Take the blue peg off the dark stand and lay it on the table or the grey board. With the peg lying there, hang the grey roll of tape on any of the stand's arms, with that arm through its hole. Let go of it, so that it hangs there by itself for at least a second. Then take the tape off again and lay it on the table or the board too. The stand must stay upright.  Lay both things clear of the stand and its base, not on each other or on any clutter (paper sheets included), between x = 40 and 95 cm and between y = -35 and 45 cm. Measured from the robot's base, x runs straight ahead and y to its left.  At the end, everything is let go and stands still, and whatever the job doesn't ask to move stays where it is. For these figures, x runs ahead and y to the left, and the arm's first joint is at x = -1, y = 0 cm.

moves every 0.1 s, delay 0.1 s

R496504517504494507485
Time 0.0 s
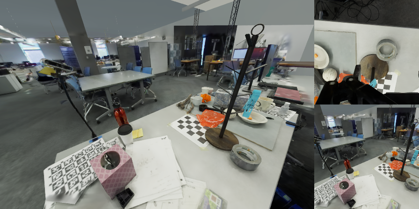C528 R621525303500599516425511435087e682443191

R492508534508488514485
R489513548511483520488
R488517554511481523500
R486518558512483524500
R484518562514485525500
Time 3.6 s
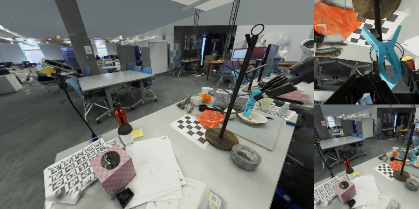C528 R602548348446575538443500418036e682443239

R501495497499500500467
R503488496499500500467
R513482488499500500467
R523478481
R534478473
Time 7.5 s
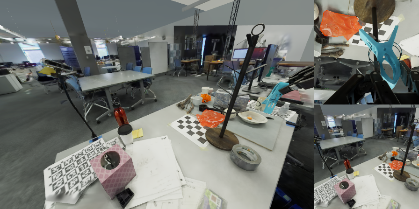C528 R613538339447576538442500418034e689442220

R460541465483500477490
R457551462480500472490
R459558464479501469490
R462559467479502469490
R464559471480502469490
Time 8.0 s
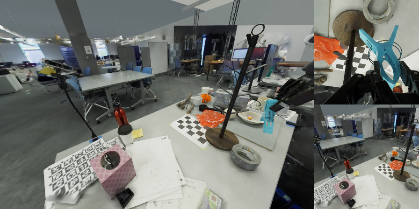C528 R594553323470594518443498418034e668438224

R464558474480502470490
R464560479481502470490
R462562482481502471490
R460565485481502471490
R459568487481501471490
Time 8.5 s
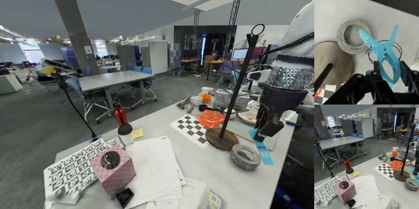C528 R580574311504600495442498419034e639445236

R457571489480501471490
R455573489479502471490
R454573489479503472490
R453572489478503473490
R462567493483503480490
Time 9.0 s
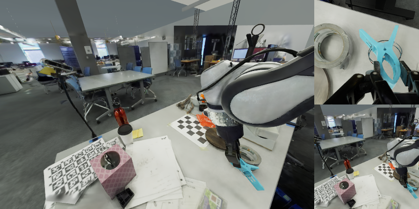C528 R567596305535591476442501419034e612465249

R470561498488503488490
R479544503492503495490
R489528502494504498490
R493513501495505500490
R495504498495505501490
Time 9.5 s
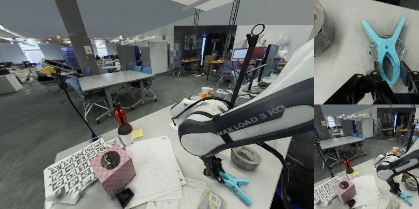C528 R560616305549582470443504418034e597492257

R496500496495505502490
R496499495495504502490
R498499494495504502490
R498499493495504501490
R499499494496504501490
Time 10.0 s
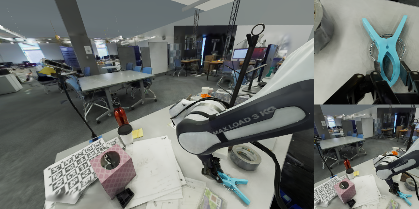C528 R559617305548582467442502419033e598494258

R500499496497502500490
R501499498
R501500498
hold
hold
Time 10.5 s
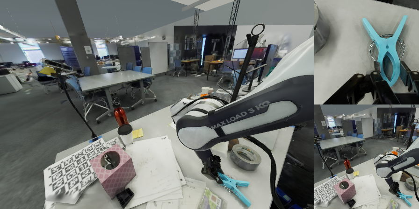C528 R559616304547581464440499420033e598494260

hold
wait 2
R501499500501500500529
R501499500501500500529
R501499500501500500529
R501500500501500500521
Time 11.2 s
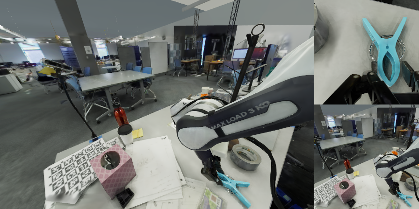C528 R558616304547581464440499420051e599493259

R502484501504497505512
R504469503507494510500
R517458506510490517483
R533449506513487522483
R552446506514484526487
